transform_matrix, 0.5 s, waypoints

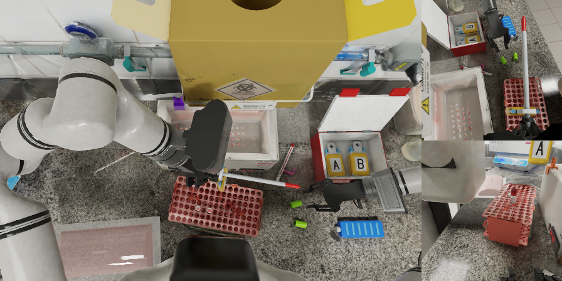R 209 -273 94, -14 81 -58, 98 19 3, 33. L 246 9 295, -8 -39 -92, -98 20 0, 8. Camera 149 5 845, 29 0 -96, 1 -100 0
right matrix: -0.132 0.981 -0.141 0.209 0.561 0.191 0.805 -0.273 0.817 0.027 -0.576 0.094; gripper: 0.033
left matrix: -0.187 -0.979 -0.079 0.246 -0.898 0.203 -0.390 0.009 0.398 -0.002 -0.917 0.295; gripper: 0.008

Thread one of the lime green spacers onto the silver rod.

right matrix: -0.172 0.968 -0.183 0.210 0.622 0.251 0.742 -0.289 0.764 0.014 -0.645 0.070; gripper: 0.032
left matrix: -0.187 -0.979 -0.080 0.246 -0.898 0.203 -0.390 0.009 0.398 -0.001 -0.917 0.295; gripper: 0.000
